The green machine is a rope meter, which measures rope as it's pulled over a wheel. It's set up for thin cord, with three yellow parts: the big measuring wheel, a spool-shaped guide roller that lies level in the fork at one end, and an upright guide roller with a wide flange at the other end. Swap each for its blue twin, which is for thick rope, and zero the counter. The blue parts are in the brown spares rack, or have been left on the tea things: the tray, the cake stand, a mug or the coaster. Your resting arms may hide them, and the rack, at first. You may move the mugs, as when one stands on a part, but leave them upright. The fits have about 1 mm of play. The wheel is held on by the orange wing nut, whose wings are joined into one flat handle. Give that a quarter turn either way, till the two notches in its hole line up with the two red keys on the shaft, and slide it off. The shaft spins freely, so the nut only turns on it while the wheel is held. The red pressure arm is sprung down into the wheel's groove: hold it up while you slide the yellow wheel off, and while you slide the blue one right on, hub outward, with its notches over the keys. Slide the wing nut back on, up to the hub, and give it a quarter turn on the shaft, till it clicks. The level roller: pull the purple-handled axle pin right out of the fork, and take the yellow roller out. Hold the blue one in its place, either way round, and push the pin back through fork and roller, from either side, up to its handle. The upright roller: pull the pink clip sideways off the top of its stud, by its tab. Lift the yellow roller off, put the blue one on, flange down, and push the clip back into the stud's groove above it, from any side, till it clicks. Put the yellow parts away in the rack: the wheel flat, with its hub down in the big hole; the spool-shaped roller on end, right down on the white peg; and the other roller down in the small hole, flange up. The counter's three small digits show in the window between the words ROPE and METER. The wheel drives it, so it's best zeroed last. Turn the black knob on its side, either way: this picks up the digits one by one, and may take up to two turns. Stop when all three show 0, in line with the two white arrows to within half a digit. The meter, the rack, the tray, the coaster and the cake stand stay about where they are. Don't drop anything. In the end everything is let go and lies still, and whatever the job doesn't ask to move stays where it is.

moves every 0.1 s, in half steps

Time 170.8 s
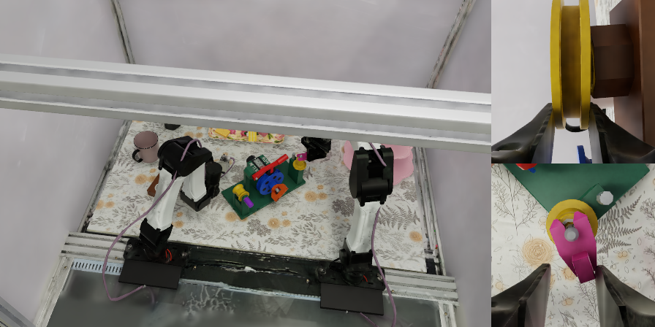C552 R546779477440579510516500599032 L440801496462509592504600492022

R500502500500500500491
R500502500500500500493
hold
hold
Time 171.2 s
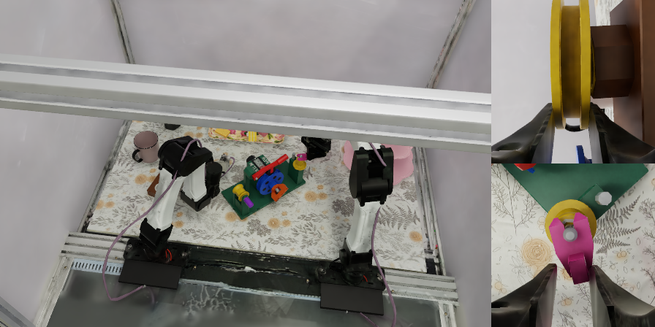C552 R546779477440579510516499599024 L440801496462509592505600492022

hold
R502502499498500501492
R500502497498500501492
R502502499498500501494
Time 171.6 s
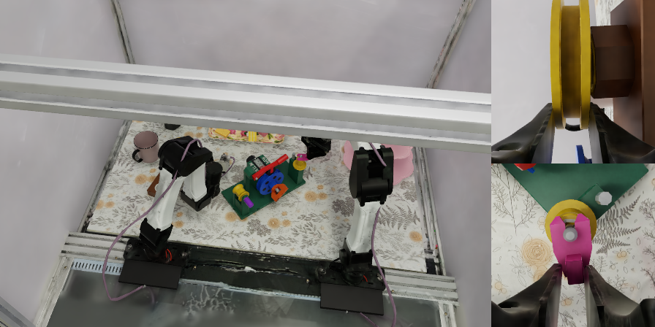C552 R546779477440579510516499599017 L441801496461509592505600493022

hold
hold
hold
R499500498500500500483
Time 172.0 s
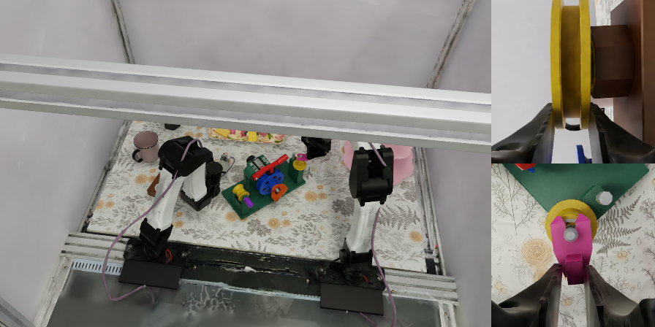C552 R546779477440579510516499599014 L441801496461509592505600493022

R499500498500500500483
R499500498500500500490
R500500500500500500490
R500500500500500500490
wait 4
R506500498 L500500500498500501525
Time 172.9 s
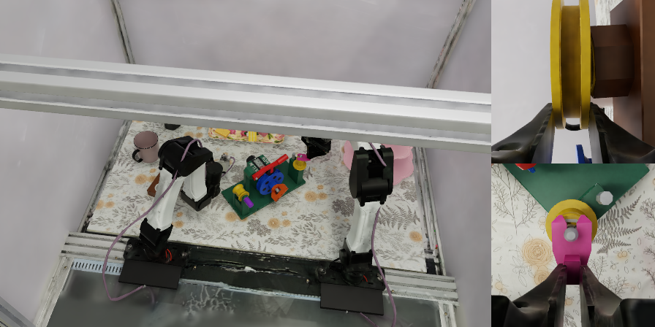C552 R546779477440579510516499599010 L441801496461509592505600492022

R513500498 L500500500498500501525
R515500497 L500500500498500501523
R517500496 L504498502
R521500492 L506498505499506498500
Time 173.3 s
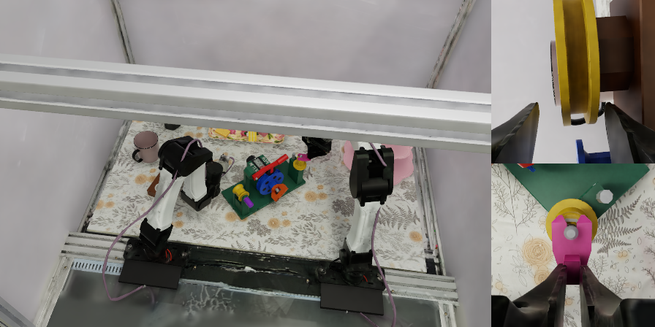C552 R547779477439579510516500599010 L439801495459509591503600492046

R526500492 L506498505500506497500
R535498487499496498490 L505498489
R541498486 L503498473500502497500
R547492477498494497490 L503494459498500501500
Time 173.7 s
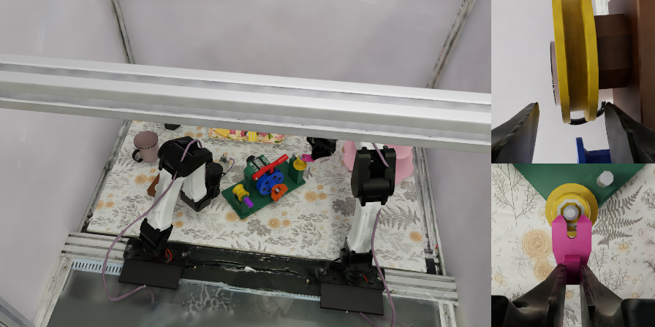C552 R551779476439578510516500599011 L440801494460509591503600491046

R548486471500494497490 L504492451497500502500
R541502447500488497490 L498484455495498503500
R531516429502482499490 L491478460495498503500
R519530419499476498490 L489476466493496505500
